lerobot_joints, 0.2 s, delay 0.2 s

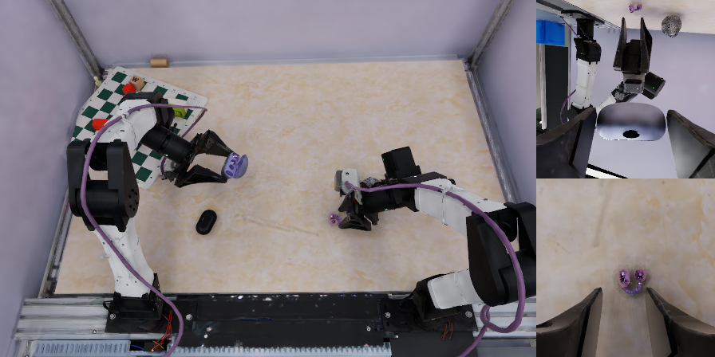R joints 13 81 36 -23 -51 -60, 223 -137 44, 3 81 -59, 100 -8 -6, 40. L joints -2 114 86 -83 52 -70, 303 138 155, -27 -78 -57, 96 -26 -10, 65. Camera -156 10 960, 47 3 -88, 0 -100 -4
{"right_j1.pos": 13.4, "right_j2.pos": 80.7, "right_j3.pos": 35.8, "right_j4.pos": -22.8, "right_j5.pos": -50.9, "right_j6.pos": -60.3, "right_grip.pos": 46, "left_j1.pos": -2.2, "left_j2.pos": 113.6, "left_j3.pos": 85.9, "left_j4.pos": -83.3, "left_j5.pos": 52.4, "left_j6.pos": -70.1, "left_grip.pos": 74}

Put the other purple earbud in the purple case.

{"right_j1.pos": 13.3, "right_j2.pos": 80.6, "right_j3.pos": 36.2, "right_j4.pos": -21.5, "right_j5.pos": -52.6, "right_j6.pos": -61.0, "right_grip.pos": 46, "left_j1.pos": -2.2, "left_j2.pos": 113.6, "left_j3.pos": 85.9, "left_j4.pos": -83.3, "left_j5.pos": 52.4, "left_j6.pos": -70.1, "left_grip.pos": 27}
